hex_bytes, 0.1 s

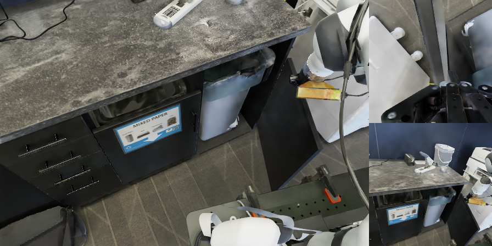R 460 818 666, 11 94 33, -99 7 13, 0. Camera 685, 0 85 52, 100 0 0

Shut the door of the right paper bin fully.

84375D7FB7BA84582DFF4
